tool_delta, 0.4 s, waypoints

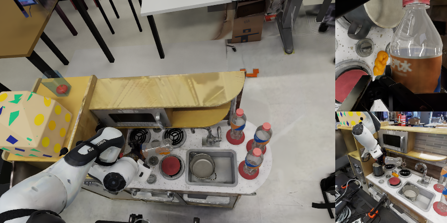R -313 960 360, -2 81 58, -16 -58 80, 65. Camera 1141, -17 85 50, 98 19 0

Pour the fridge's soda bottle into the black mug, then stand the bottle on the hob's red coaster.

R462490475486538531460
